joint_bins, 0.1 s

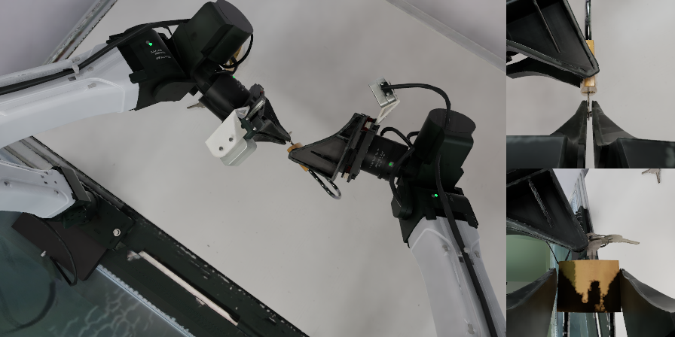R joints 24 107 69 0 -70 28, 302 5 184, -12 97 -22, 46 -14 -88, 56. L joints -22 88 62 -27 60 79, 295 49 196, -3 -93 -38, -84 23 -49, 1. Camera 142 3 749, 15 10 -98, 57 -82 1

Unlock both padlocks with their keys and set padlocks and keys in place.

128 128 128 128 128 128 47 127 122 117 143 127 129 0
